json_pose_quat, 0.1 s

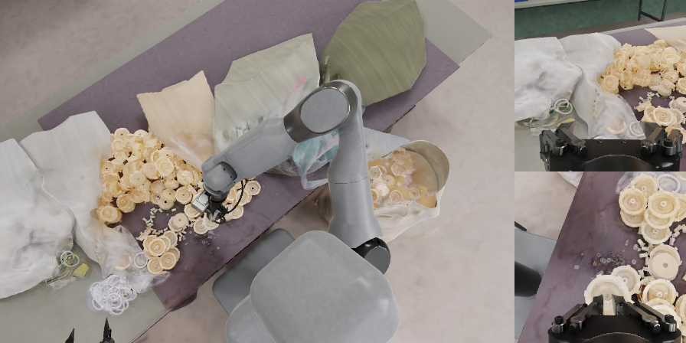R 349 20 108, -10 32 -94, 96 29 0, 12. L 303 449 243, 78 -30 -56, -37 -93 -2, 88. Camera 121 6 1201, 23 -19 -95, -64 -77 0
{"right": {"position": [0.349, 0.020, 0.108], "rotation": [0.140, -0.586, -0.792, -0.101], "gripper": 0.012}, "left": {"position": [0.303, 0.449, 0.243], "rotation": [0.079, 0.866, -0.171, 0.464], "gripper": 0.088}}

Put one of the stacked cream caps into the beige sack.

{"right": {"position": [0.349, 0.016, 0.109], "rotation": [0.140, -0.586, -0.791, -0.102], "gripper": 0.001}}
